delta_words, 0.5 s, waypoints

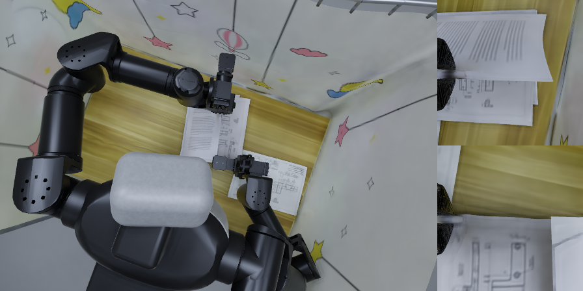R 73 1095 -8, -16 99 2, 15 0 99, 9. L 9 936 190, 0 100 0, 99 0 -15, 9. Camera 1125, 0 100 7, 100 0 0

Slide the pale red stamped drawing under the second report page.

R left 28 away 8 tipaway 0 close 9 L right 0 tipaway 0 close 9
